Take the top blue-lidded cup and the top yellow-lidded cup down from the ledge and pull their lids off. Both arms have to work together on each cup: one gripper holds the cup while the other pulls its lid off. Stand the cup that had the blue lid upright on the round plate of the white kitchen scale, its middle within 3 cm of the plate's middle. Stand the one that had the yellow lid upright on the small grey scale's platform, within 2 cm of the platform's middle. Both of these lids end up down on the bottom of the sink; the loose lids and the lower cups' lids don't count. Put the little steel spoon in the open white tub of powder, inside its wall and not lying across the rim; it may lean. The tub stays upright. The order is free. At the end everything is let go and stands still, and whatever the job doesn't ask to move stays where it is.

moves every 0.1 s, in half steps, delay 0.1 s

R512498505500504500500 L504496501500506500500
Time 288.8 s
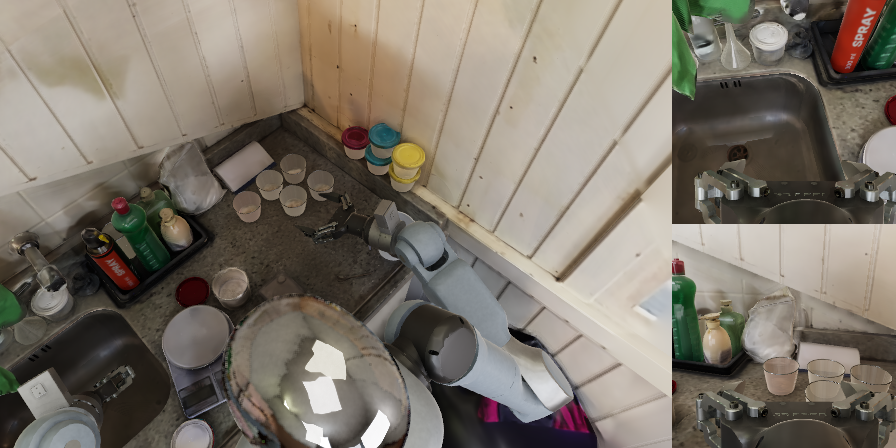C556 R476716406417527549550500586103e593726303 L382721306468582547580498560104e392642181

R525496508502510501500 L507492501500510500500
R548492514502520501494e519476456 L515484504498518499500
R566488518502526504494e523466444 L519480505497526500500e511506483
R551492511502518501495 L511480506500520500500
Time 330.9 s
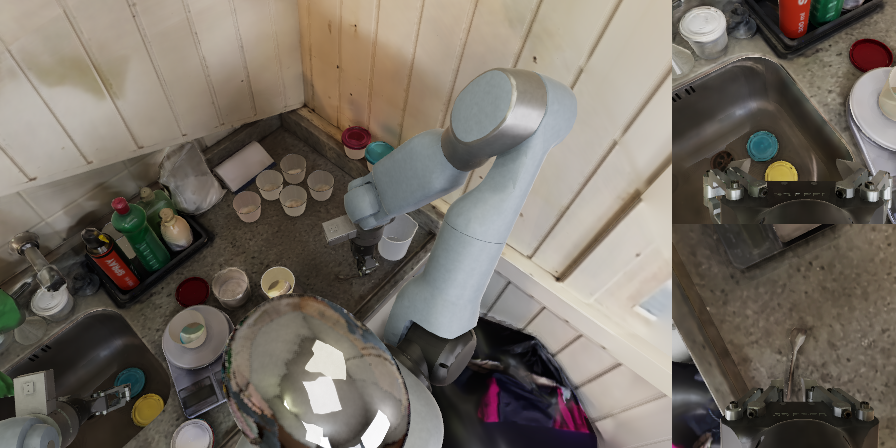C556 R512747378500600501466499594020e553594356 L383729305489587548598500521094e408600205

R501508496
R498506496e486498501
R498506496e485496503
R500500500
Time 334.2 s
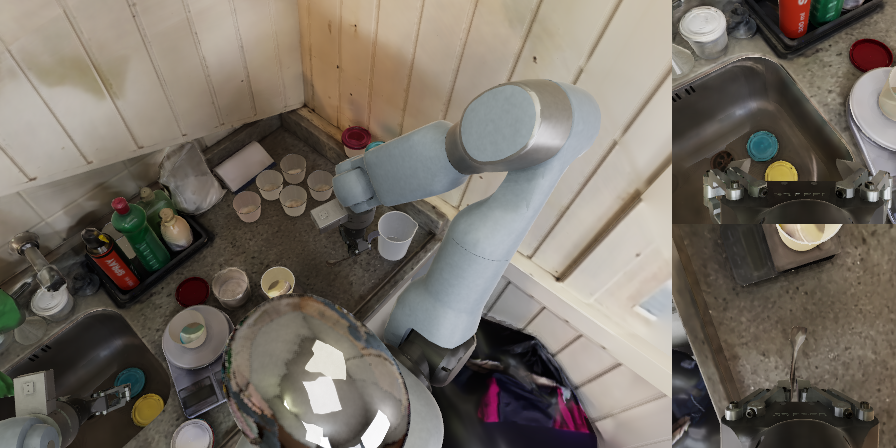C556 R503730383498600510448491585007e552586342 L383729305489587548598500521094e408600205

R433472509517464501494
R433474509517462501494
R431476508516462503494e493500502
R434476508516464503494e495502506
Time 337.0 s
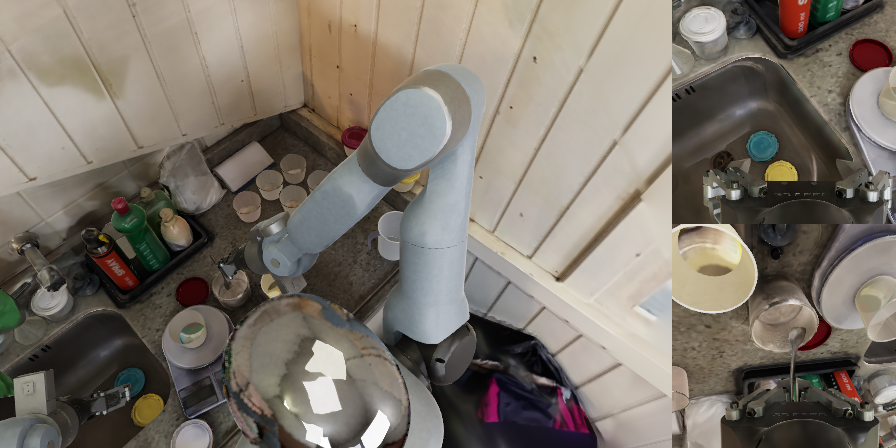C556 R428719369436572528442479421007e524587350 L383729305489587548598500521094e408600205

R514552486503492497494e478534552
R512542489e492536553
R509534489
R506526489
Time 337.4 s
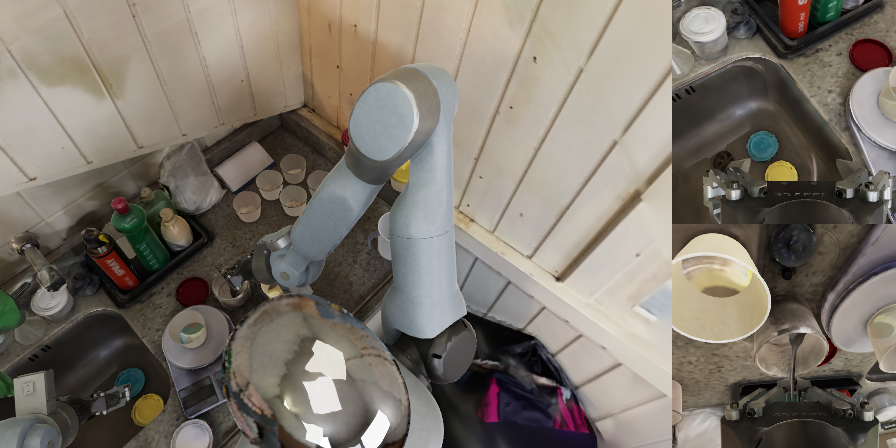C556 R430727368435571527445481418007e519592357 L383729305489587548598500521094e408600205

R506522492
R506518492e501522530
R507516495e510522532
R504514493
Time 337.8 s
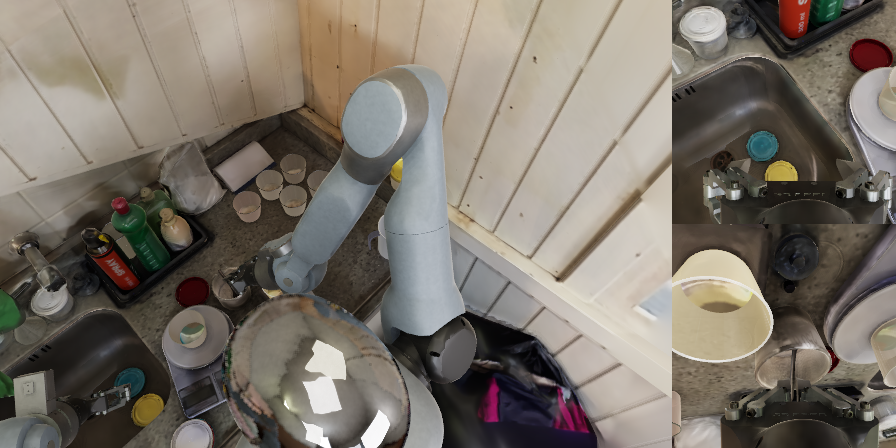C556 R431731367436572527445481418007e517596361 L383729305489587548598500521094e408600205

R504514493
R504514493
R504510495e503514518
R503506497e509512515
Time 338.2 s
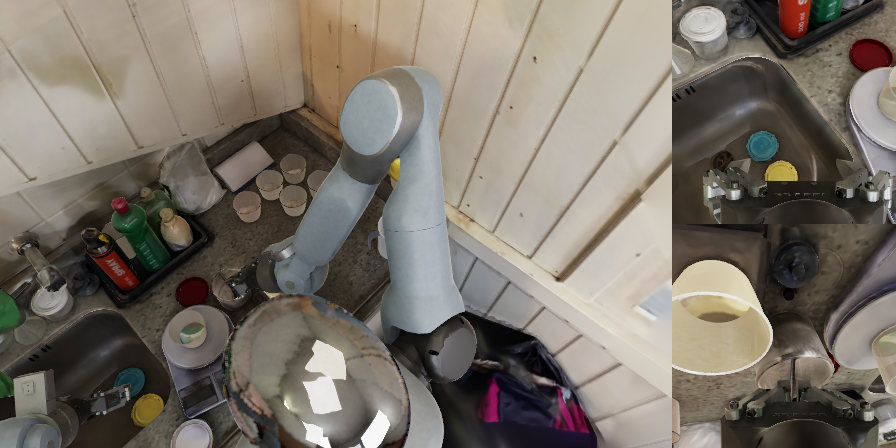C556 R431733366435572527445481418007e517598364 L383729305489587548598500521094e408600205

R501502496
R501502496
hold
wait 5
R500500500499500502514
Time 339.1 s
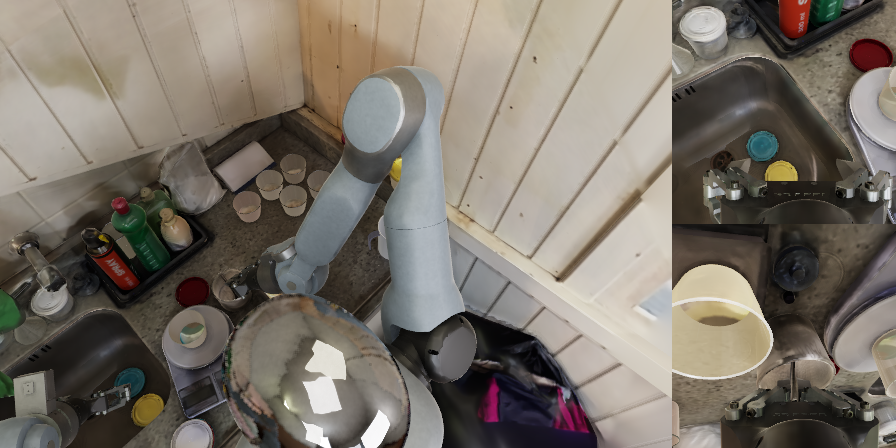C556 R432734366436572526445481418007e517599365 L383729305489587548598500521094e408600205

R500502500499500502514
R504496498500500500512
R507490498
R511476496e547494503
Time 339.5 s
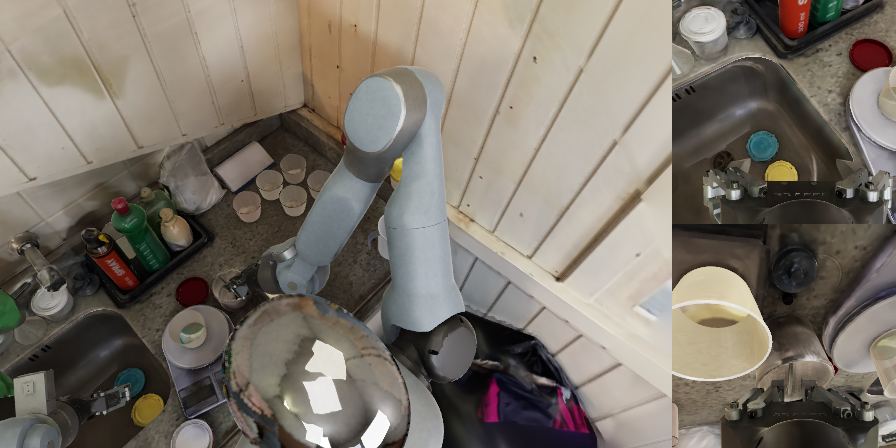C556 R432733365435572526446480418019e519599366 L383729305489587548598500521094e408600205

R515466497e561492501
R515450491
R516440493
R518426494
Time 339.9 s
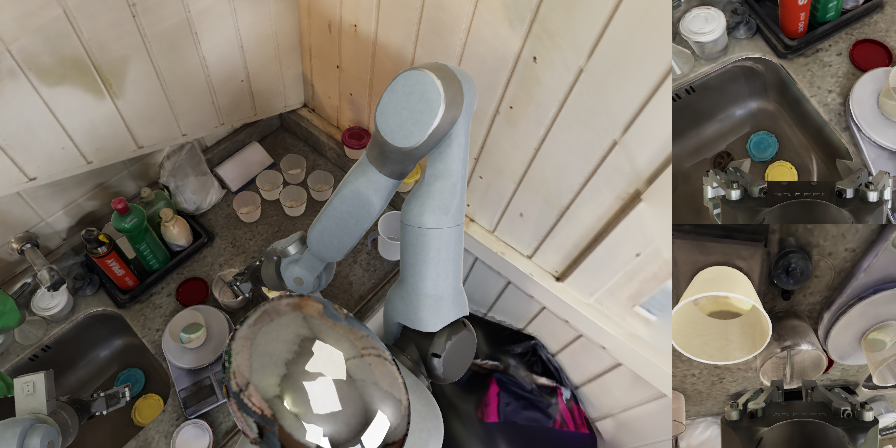C556 R436725364436572526446481418019e532595362 L383729305489587548598500521094e408600205

R519416495
R513430497
R507450498e566498477
R504478501e536504494
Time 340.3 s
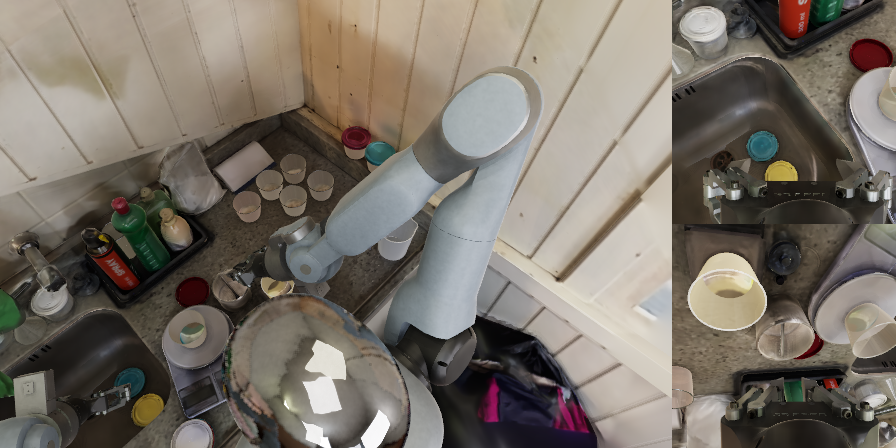C556 R439712363436572526445481418019e547591355 L383729305489587548598500521094e408600205

R498488499
hold
hold
hold
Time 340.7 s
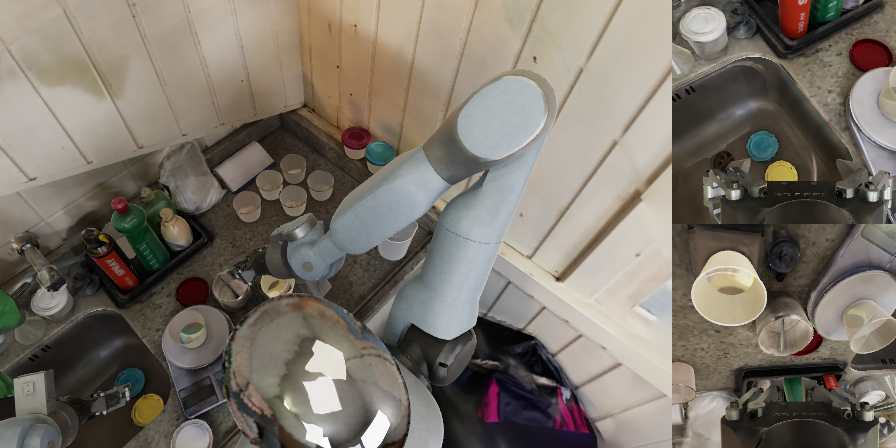C556 R439711363435572526446481418019e550592354 L383729305489587548598500521094e408600205

hold
hold
hold
hold
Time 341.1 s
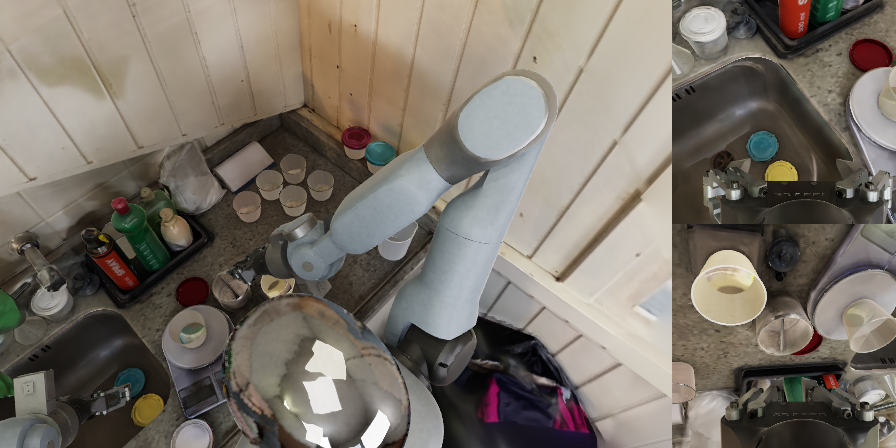C556 R439711363435572526446481418019e550592354 L383729305489587548598500521094e408600205

hold
hold
hold
hold
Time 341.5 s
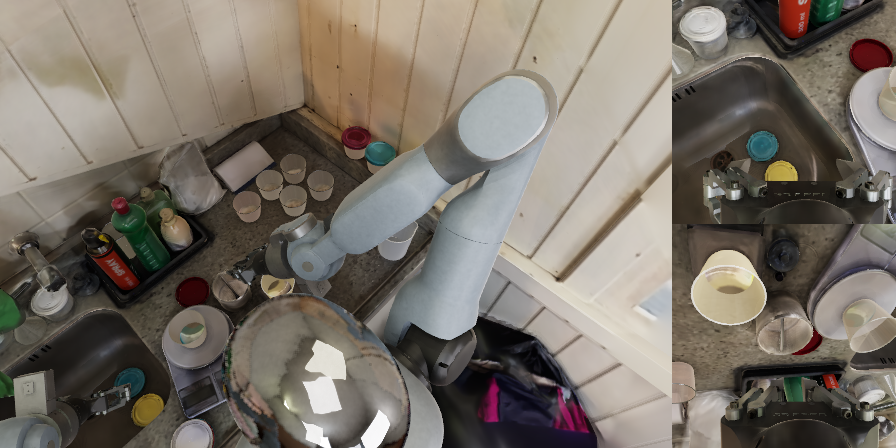C556 R439711363435572526446480418019e550592354 L383729305489587548598500521094e408600205

hold
hold
hold
